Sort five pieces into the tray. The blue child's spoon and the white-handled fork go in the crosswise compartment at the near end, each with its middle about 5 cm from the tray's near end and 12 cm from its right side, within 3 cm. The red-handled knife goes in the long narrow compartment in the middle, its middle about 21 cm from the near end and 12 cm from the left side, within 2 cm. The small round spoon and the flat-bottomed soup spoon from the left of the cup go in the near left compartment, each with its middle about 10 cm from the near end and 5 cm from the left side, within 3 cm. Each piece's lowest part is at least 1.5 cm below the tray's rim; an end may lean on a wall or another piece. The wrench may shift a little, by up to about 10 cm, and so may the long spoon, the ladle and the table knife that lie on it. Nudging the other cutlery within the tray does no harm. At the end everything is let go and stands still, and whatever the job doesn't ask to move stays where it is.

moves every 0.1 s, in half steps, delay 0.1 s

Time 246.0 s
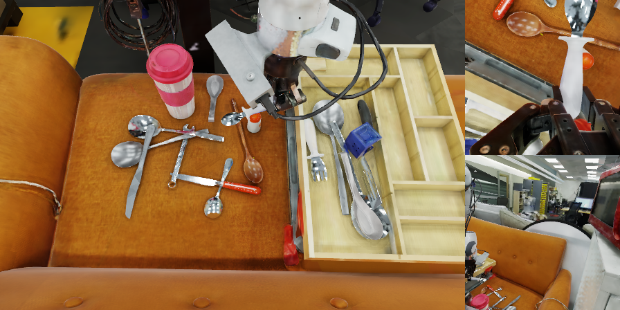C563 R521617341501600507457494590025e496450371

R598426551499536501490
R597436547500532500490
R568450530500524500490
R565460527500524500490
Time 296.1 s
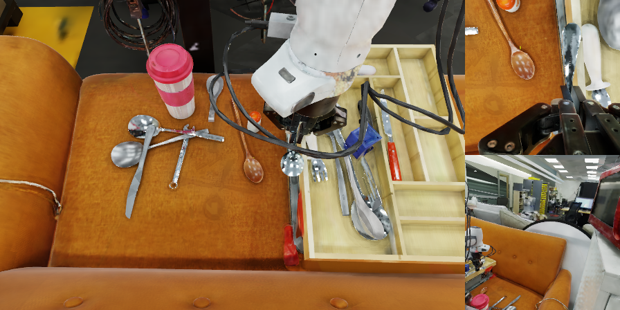C563 R530615320502600503598498482007e515456378

R540440558504498504493
R537452556504498504493
R543458556503496503493e518458540
R555460558504496502493e519460542
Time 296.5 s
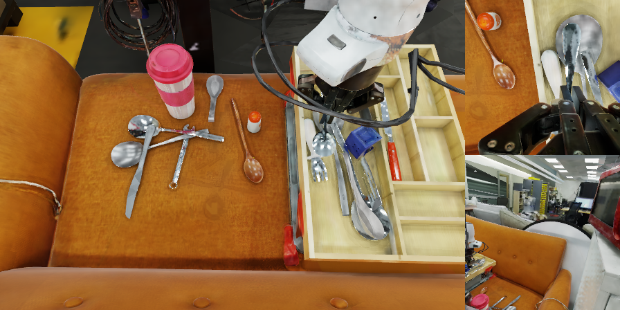C563 R541609326502600503599498484007e521451385

R544462552
R553464555504496502493
R558468555504496502493
R569470558504494502493
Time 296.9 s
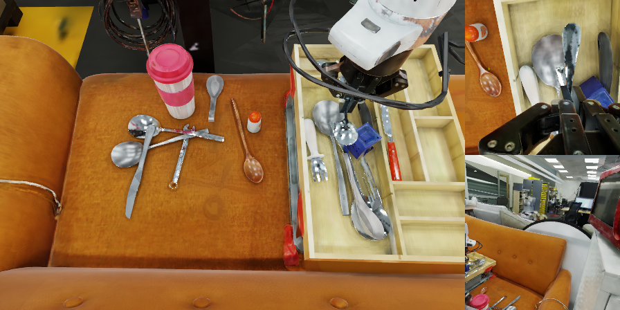C563 R550608331502600503599498487007e524450389

R557472548504496502493
R562474547504496502493
R564476544504496502493
R572478543504496502493
